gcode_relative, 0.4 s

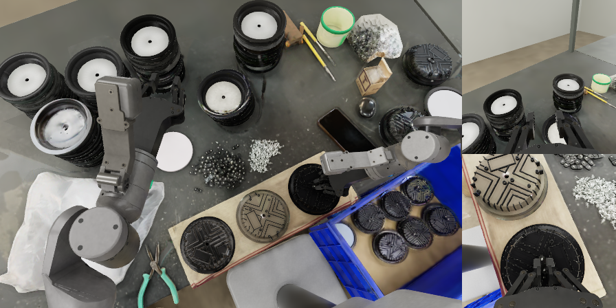R 333 -105 58, 16 57 -81, 96 -27 0, 8. L 553 151 374, 82 -55 -18, -56 -83 0, 29. Camera 267 159 790, 30 -12 -95, -41 -91 -1

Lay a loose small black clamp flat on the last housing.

T1 G91 G1 X0.6 Y-0.3 Z-7.3 A0.0 B0.0 C0.0 S0.0
T2 G91 G1 X0.0 Y0.0 Z0.0 A0.0 B0.0 C0.0 S29.8
